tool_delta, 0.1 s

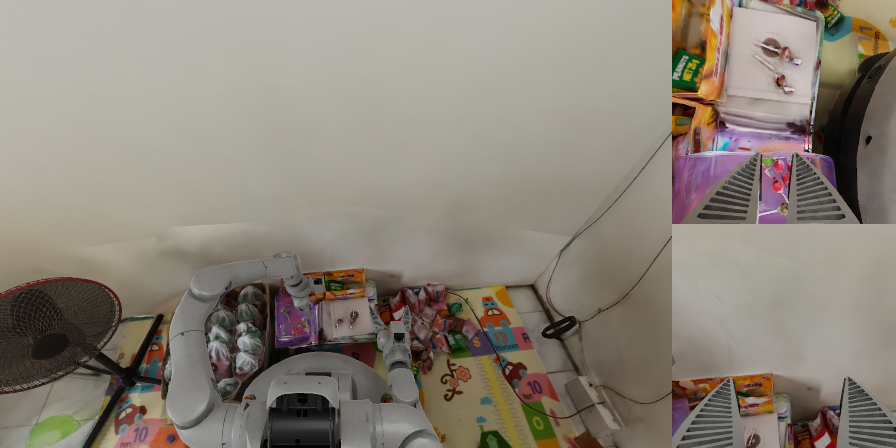R 182 1102 534, 1 36 93, 100 -1 -1, 119. L -110 1315 621, 16 99 -6, 19 -9 -98, 33. Camera 1653, 0 77 64, 100 0 0

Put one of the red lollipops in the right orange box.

L466491495494494508502
